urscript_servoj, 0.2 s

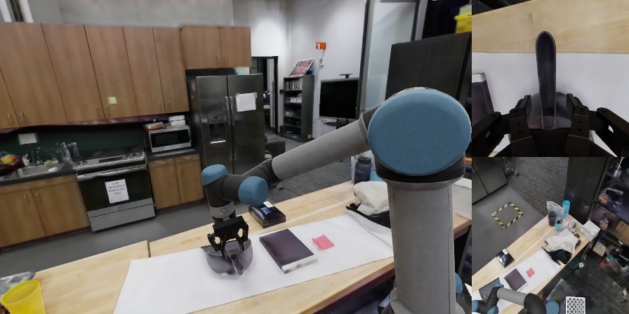R joints -106 -79 109 -114 -96 -141, 31 510 151, 7 -11 -99, -58 81 -13, 46. Camera -549 255 677, 89 34 -30, 34 -94 -6
servoj([-1.8491, -1.3874, 1.8941, -1.9914, -1.6676, -2.4648])
rq_move(118)

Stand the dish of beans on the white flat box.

servoj([-1.8479, -1.3976, 1.8878, -1.9793, -1.6672, -2.4643])
rq_move(116)
